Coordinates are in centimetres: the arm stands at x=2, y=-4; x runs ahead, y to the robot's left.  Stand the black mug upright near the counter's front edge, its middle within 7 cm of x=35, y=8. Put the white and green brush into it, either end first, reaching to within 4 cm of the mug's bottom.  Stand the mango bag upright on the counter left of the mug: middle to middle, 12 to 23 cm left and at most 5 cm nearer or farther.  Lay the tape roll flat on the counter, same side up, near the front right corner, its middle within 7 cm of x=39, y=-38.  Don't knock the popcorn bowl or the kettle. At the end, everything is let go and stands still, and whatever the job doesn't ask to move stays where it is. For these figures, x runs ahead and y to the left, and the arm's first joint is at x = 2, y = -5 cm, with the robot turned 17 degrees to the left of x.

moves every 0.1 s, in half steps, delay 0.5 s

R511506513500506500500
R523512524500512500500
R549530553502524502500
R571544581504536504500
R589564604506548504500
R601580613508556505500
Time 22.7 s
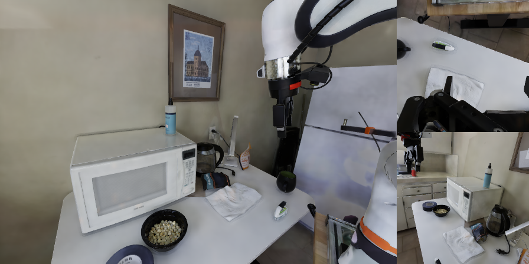C516 R566534372527596506441522422088e647467301

R603592615508558505500
R601598615508560503500
R599602615508560503500
R597604615506560500500
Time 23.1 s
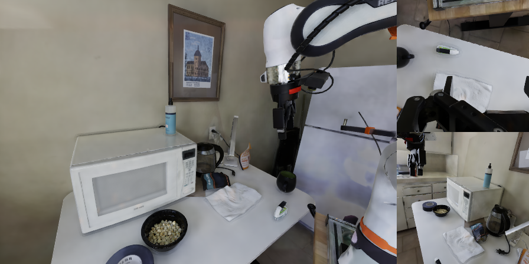C516 R574539381527596502430521431088e645466301

R597604615506560500500
R597606616506560498500
R599606617506562498500
R599608619506562496500
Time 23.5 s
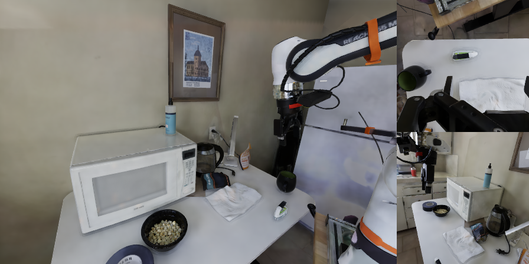C516 R590553398524597498413520455088e640464303

R600606623504562496500
R600604627504560494500
R602606631504560494500
R602608631504560494500
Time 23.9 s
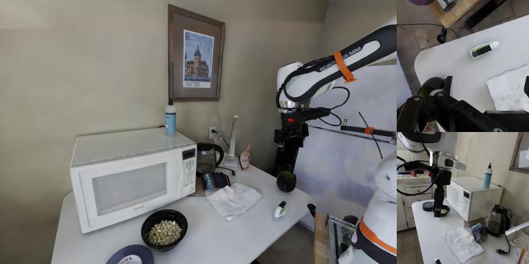C516 R604569414520598494403519483088e631459314

R600614627504562494500
R598616627504562494500
R593614616502558494500
R587612606502554494500
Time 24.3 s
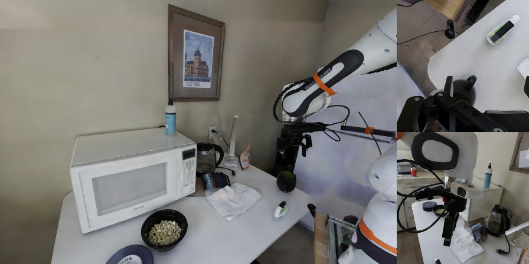C516 R619584429518598492403519513088e624458334

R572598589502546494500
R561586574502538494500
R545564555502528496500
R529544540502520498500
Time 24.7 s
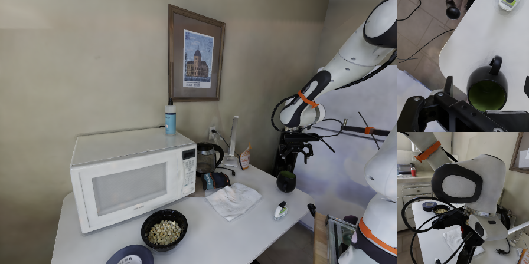C516 R633600444516598489411519542088e618463357

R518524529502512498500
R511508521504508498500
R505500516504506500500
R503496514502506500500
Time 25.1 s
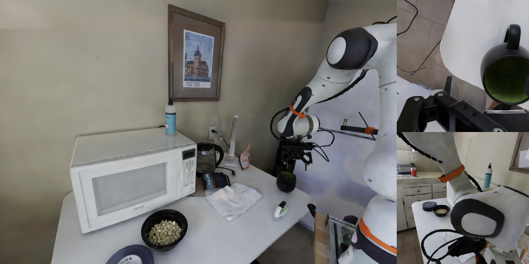C516 R643614453516598486421521558088e616471374

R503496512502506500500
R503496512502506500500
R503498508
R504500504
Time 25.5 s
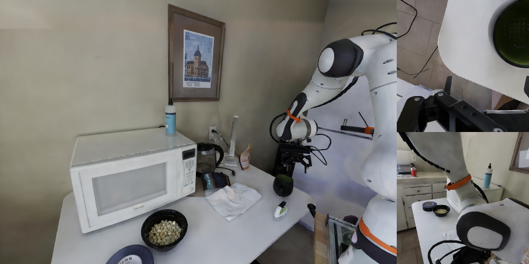C516 R645617456516598486423521561088e615474378

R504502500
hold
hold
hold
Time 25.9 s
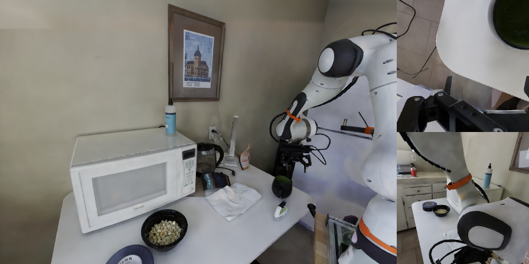C516 R645616457516598487424521562088e616474378

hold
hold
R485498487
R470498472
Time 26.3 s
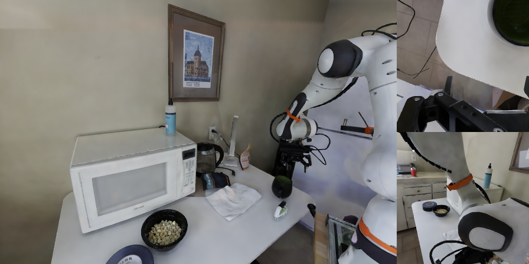C516 R645617457516598487425521563088e615474379

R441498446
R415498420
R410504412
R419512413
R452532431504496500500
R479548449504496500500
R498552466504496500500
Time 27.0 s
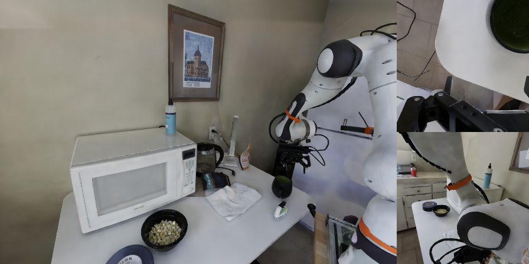C516 R640618453515598485426522564088e614474378

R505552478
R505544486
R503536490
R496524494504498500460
